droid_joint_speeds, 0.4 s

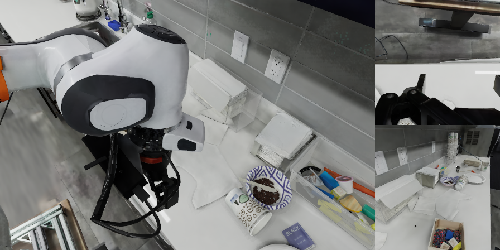R joints -2 -30 -4 -135 -8 92 -9, 326 -68 277, -23 -9 -97, -9 99 -7, 88. Camera 268 -296 769, 37 53 -76, 82 -57 0

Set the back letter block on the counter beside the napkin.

[0.55, 0.56, 0.08, 0.20, 0.12, 0.58, -0.68, 0.00]
